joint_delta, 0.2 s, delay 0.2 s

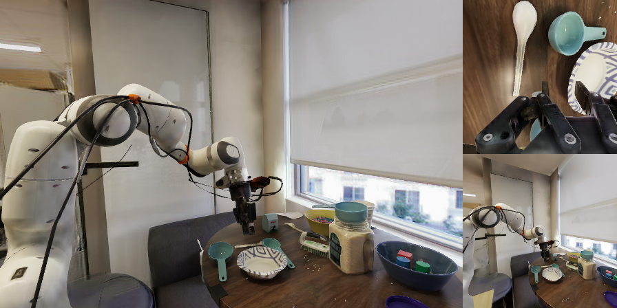R joints 4 8 16 -111 -26 108 -148, 549 101 76, 0 -40 -92, 0 -92 40, 40. Camera 172 -563 407, 43 90 -8, 90 -43 -2

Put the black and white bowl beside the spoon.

R527468510445393459533501
